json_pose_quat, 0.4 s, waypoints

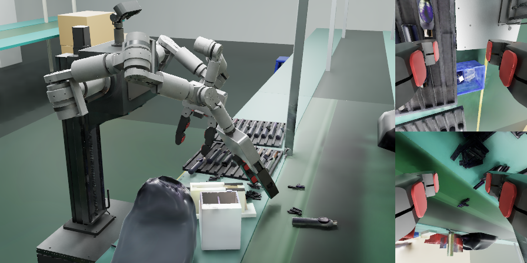R 630 -83 45, 37 37 -85, -70 72 1, 106. L 252 159 68, -25 0 -97, -96 7 25, 106. Camera 935 -1681 852, -32 88 -34, 94 34 0
{"right": {"position": [0.630, -0.083, 0.045], "rotation": [0.250, -0.360, 0.893, 0.106], "gripper": 0.106}, "left": {"position": [0.252, 0.159, 0.068], "rotation": [0.095, 0.676, -0.726, -0.085], "gripper": 0.106}}

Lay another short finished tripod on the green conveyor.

{"right": {"position": [0.453, -0.006, 0.054], "rotation": [0.214, -0.553, 0.788, 0.167]}, "left": {"position": [0.252, 0.159, 0.067], "rotation": [0.094, 0.676, -0.726, -0.085]}}
